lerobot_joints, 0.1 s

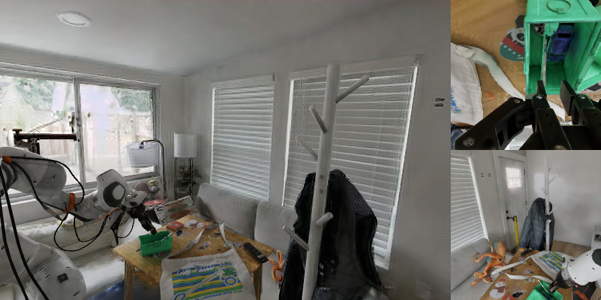R joints 7 -39 28 -161 -14 147 62, 390 171 104, 50 -16 -85, 32 95 1, 24. Camera -71 -740 629, 70 70 -14, 71 -71 4
{"j1.pos": 6.6, "j2.pos": -38.9, "j3.pos": 27.8, "j4.pos": -161.0, "j5.pos": -14.1, "j6.pos": 146.8, "j7.pos": 61.6, "grip.pos": 27}

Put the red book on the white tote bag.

{"j1.pos": 13.2, "j2.pos": -31.3, "j3.pos": 16.4, "j4.pos": -150.4, "j5.pos": -4.9, "j6.pos": 131.9, "j7.pos": 48.8, "grip.pos": 30}
